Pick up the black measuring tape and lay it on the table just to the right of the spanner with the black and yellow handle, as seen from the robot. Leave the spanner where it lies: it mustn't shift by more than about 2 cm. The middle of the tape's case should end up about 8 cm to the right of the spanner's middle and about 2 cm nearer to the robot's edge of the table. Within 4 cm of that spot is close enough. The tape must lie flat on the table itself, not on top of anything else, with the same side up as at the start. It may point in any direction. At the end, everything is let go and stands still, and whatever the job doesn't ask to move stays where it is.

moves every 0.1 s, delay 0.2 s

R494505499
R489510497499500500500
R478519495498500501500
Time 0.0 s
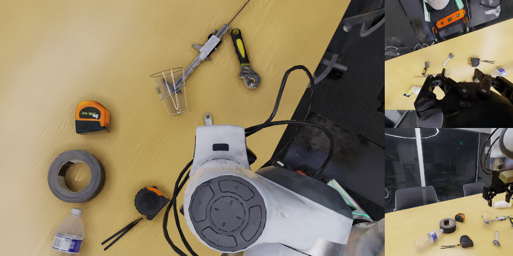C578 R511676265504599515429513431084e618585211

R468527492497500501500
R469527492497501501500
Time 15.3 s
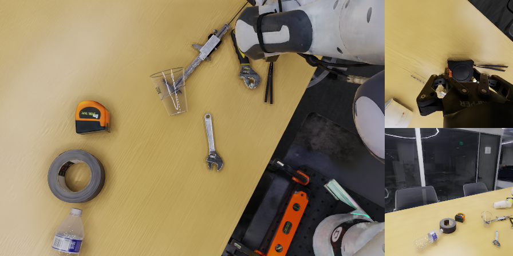C578 R548744359501600497505497400071e570595281

R498502508
R498502506
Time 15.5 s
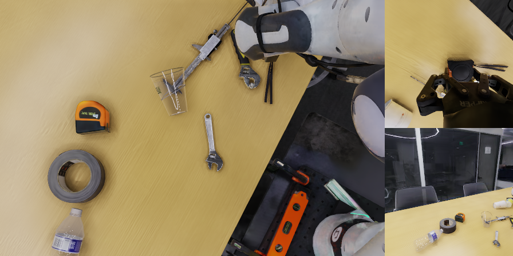C578 R547744360500600498505497400071e570595281

R499502504
R499502502
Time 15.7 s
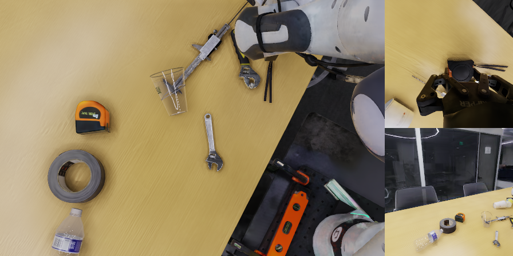C578 R547744361500600499505499400071e570596282

hold
hold
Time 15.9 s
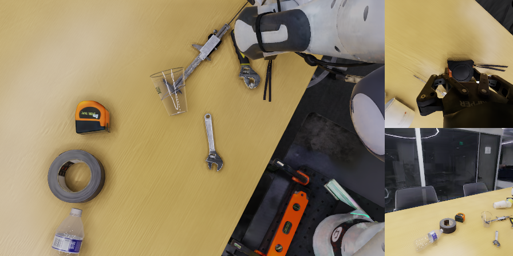C578 R547744361500600499505499400071e570596282

hold
hold
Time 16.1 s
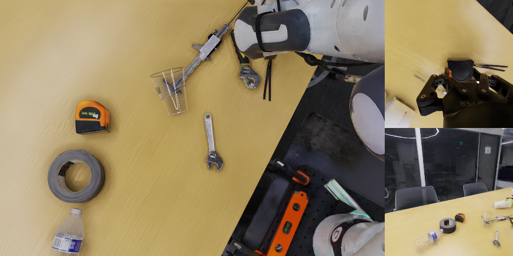C578 R547744361500600499505499400071e570596282

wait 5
R500502499500500500514
R500502499500500500513
R500502499500500500513
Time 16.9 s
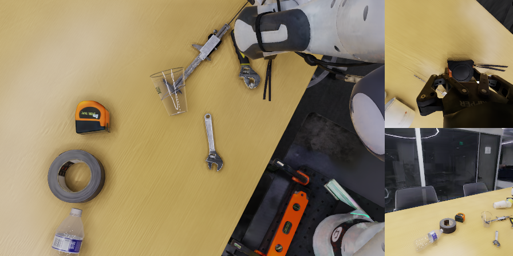C578 R547744361500600499505499400071e570596282

R500501499500500500507
R501497500
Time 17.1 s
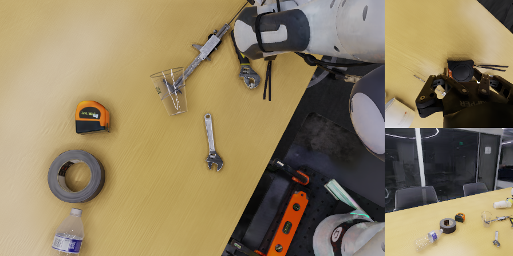C578 R547745361500600499505499400084e569596283

R501494501
R501494501
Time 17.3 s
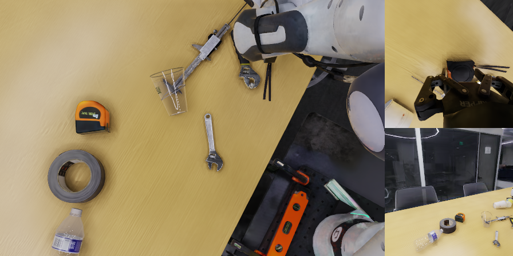C578 R547746361500600499505499400084e569597283

R501494500
R501495498
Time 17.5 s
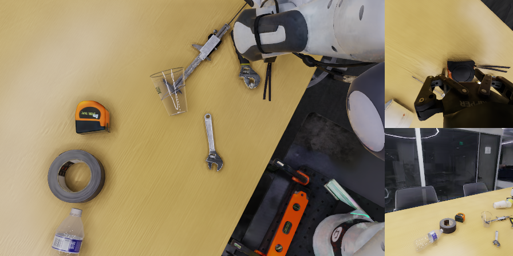C578 R547746362500600499505499400084e569597283

R501496497
R501496497
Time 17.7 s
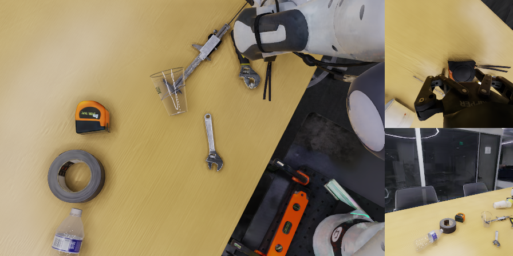C578 R547745362500600500505500400084e569597283

R501492497
R501489496
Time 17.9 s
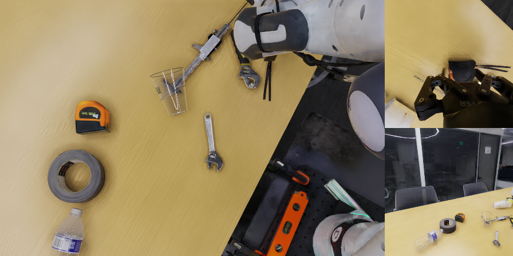C578 R547745362500600500505500400084e569597283

R501481495
R502475494
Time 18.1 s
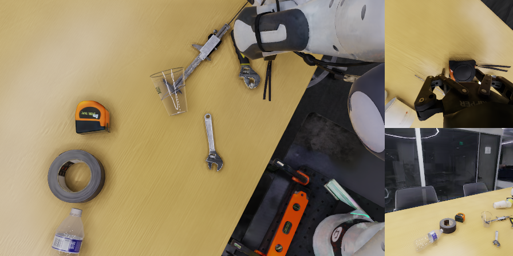C578 R546744363500600500505500400084e570596282

R503466494
R504460493
